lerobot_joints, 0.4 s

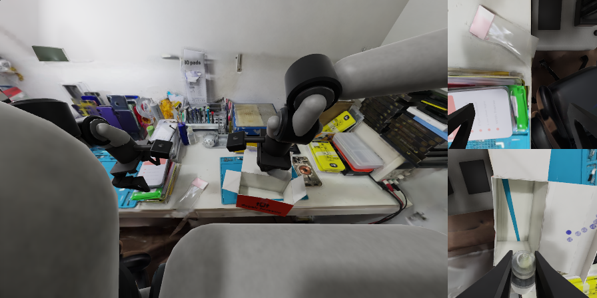R joints -98 46 -88 -133 73 67 -4, 323 -50 217, 16 4 -99, 98 -13 15, 20. L joints -71 104 -79 -134 12 13 -60, 313 272 183, -1 -24 -97, -100 0 1, 89. Torso joints 608. Base. Camera 65 62 549, 70 0 -72, 1 -100 0
{"right_j1.pos": -97.6, "right_j2.pos": 46.0, "right_j3.pos": -87.5, "right_j4.pos": -132.7, "right_j5.pos": 73.4, "right_j6.pos": 66.8, "right_j7.pos": -4.4, "right_grip.pos": 22, "left_j1.pos": -70.6, "left_j2.pos": 103.6, "left_j3.pos": -79.4, "left_j4.pos": -133.7, "left_j5.pos": 11.9, "left_j6.pos": 12.8, "left_j7.pos": -60.4, "left_grip.pos": 99, "t1.pos": 607.8, "forward.pos": 0.0, "left.pos": 0.0, "turn_left.pos": 0.0}

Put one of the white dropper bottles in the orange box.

{"right_j1.pos": -96.7, "right_j2.pos": 46.5, "right_j3.pos": -89.7, "right_j4.pos": -133.7, "right_j5.pos": 71.4, "right_j6.pos": 67.0, "right_j7.pos": -3.5, "right_grip.pos": 16, "left_j1.pos": -70.6, "left_j2.pos": 103.6, "left_j3.pos": -79.4, "left_j4.pos": -133.7, "left_j5.pos": 11.9, "left_j6.pos": 12.8, "left_j7.pos": -60.4, "left_grip.pos": 99, "t1.pos": 607.8, "forward.pos": 0.0, "left.pos": 0.0, "turn_left.pos": 0.0}
